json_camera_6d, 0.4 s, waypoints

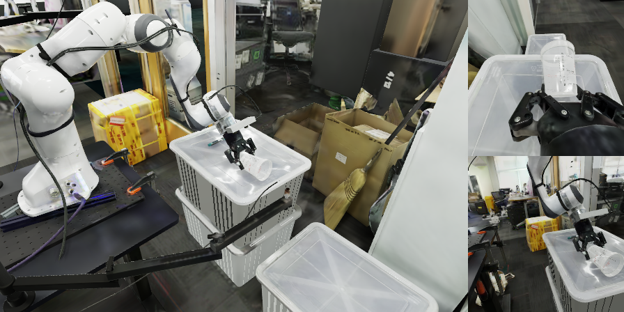R 64 37 1269, 49 87 -1, -74 41 -52, 73. Camera 792, 1 -83 -56
{"arm": {"position": [0.064, 0.037, 1.269], "rotation": [0.452, -0.267, -0.851, -0.744, 0.414, -0.524], "gripper": 0.073}}

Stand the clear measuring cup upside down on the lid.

{"arm": {"position": [0.073, -0.024, 1.255], "rotation": [0.436, 0.383, -0.815, -0.856, 0.455, -0.244], "gripper": 0.033}}
